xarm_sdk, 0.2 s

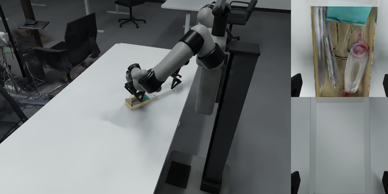R 246 -196 57, 30 41 -86, 80 -60 -1, 89. L 391 3 61, -13 -17 -98, -81 59 0, 89. Camera -34 1058 870, 27 -77 -58, -95 -33 0
right.set_servo_cartesian([245.7, -195.6, 56.9, -179.7, -30.3, 53.2])
right.set_gripper_position(843)
left.set_servo_cartesian([390.7, 2.7, 61.3, 179.9, -12.2, -125.9])
left.set_gripper_position(841)

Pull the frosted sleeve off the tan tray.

right.set_servo_cartesian([245.8, -195.6, 56.9, -179.6, -30.2, 53.1])
left.set_servo_cartesian([389.4, 2.1, 57.2, 179.9, -12.3, -125.9])
